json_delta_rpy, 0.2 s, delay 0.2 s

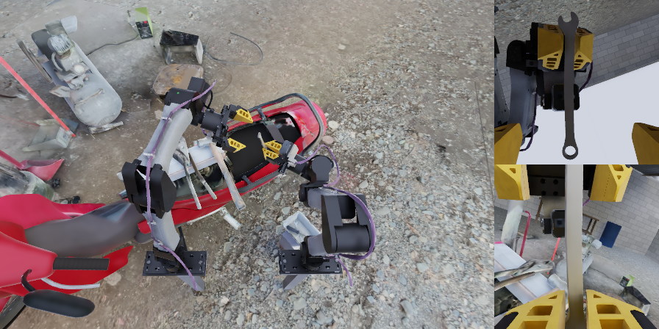R 301 -80 858, 47 87 17, 79 -50 36, 10. L 306 -12 927, -15 -92 -35, 90 -27 34, 73. Camera -190 -12 1544, 53 -1 -85, -1 -100 0

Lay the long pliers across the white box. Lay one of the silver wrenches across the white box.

{"right": {"position": {"x": -0.2, "y": -0.2, "z": 0.4}, "grip": 0.00}, "left": {"grip": 0.80}}
